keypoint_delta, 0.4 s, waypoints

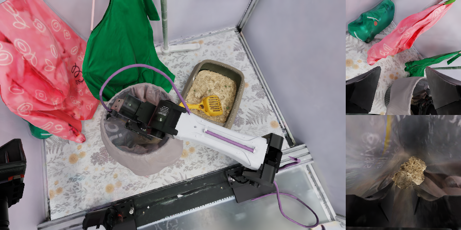R -97 591 115, -44 89 12, 36 5 93, 30. L -349 353 2, -58 30 76, 50 -61 62, 87. Camera 767, 0 96 27, 100 0 0

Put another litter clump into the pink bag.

R496498508502499520500495508 L500500500500500500500500500
